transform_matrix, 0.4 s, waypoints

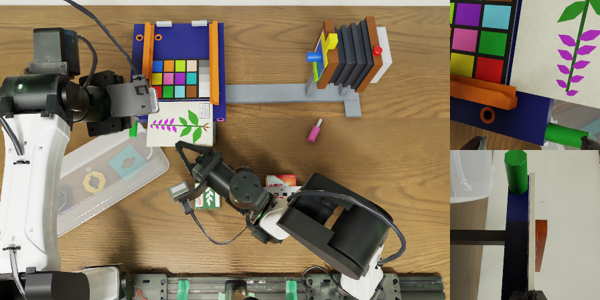R 289 118 139, 65 76 -2, 2 1 100, 3. L 333 207 242, 38 -36 -86, -93 -16 -34, 40. Camera 22 31 890, 33 -1 -94, 0 -100 1
right matrix: -0.762 0.019 0.648 0.289 0.648 0.005 0.762 0.118 0.011 1.000 -0.016 0.139; gripper: 0.003
left matrix: 0.018 -0.926 0.376 0.333 -0.920 -0.162 -0.356 0.207 0.391 -0.340 -0.855 0.242; gripper: 0.040

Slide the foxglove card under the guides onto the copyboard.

right matrix: -0.764 0.010 0.646 0.301 0.646 0.002 0.764 0.119 0.007 1.000 -0.008 0.139; gripper: 0.000
left matrix: 0.018 -0.926 0.376 0.333 -0.921 -0.162 -0.355 0.207 0.390 -0.340 -0.856 0.242
